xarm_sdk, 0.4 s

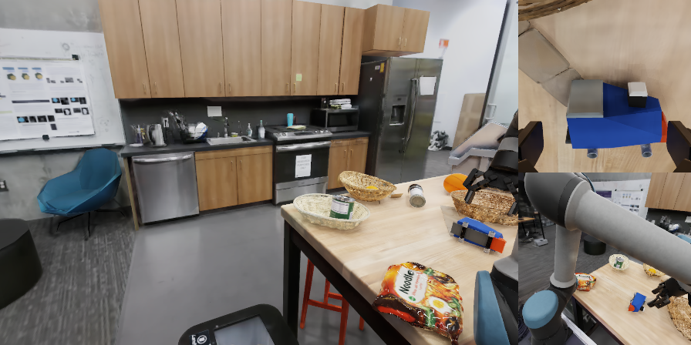R 328 -334 88, -1 50 -87, -100 -1 0, 85. Camera 76 510 399, 84 -45 -30, -48 -88 -2
arm.set_servo_cartesian([328.5, -334.5, 88.4, 179.8, 30.1, -89.8])
arm.set_gripper_position(850)

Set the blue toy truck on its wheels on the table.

arm.set_servo_cartesian([325.4, -313.7, 22.8, 179.7, 30.2, -89.0])
